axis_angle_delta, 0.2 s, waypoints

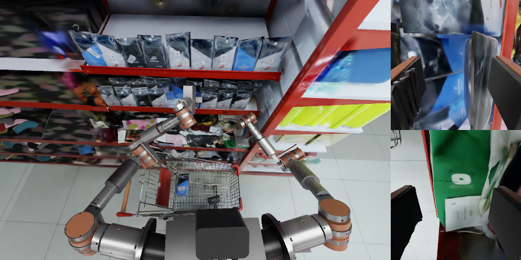R 546 -264 394, 8 -15 -99, 99 -8 9, 50. L 636 39 783, 70 -22 -68, -69 5 -72, 47. Camera 25 55 1538, 48 -2 -88, -4 -100 0

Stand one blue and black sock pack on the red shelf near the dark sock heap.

right position: 0.0 0.0 0.0; rotation: -0.47 -0.28 -0.84 0.1; gripper: 5.0
left position: 1.2 0.0 0.2; rotation: -0.02 -1.00 0.02 6.0; gripper: 4.9
